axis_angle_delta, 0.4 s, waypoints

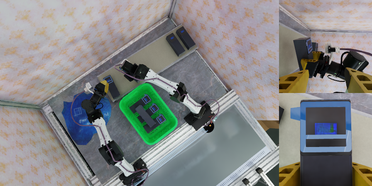R 506 -127 135, 34 3 -94, 15 -99 3, 55. L 540 48 222, 32 -95 -5, 4 -4 100, 51. Camera 241 35 1424, 10 -9 -99, -66 -75 0

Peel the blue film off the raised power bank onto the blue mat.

right position: -1.2 1.6 6.6; rotation: 0.31 -0.70 0.64 9.4; gripper: 1.3
left position: -0.1 -2.6 0.0; rotation: -0.07 -0.26 0.96 0.8; gripper: 5.2
